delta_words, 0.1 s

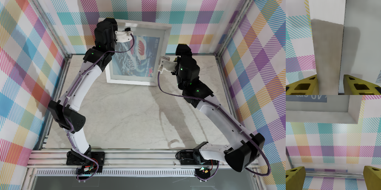R 159 552 533, 0 12 99, 5 -99 12, 68. L -152 499 667, -4 10 99, -9 99 -11, 27. Camera 951, -1 87 50, 100 1 0

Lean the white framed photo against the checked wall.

R right 35 up 22 near 19 tipaway 3 tipleft 10 L left 5 up 30 near 11 tipaway 3 cw 1 tipright 6 close 27
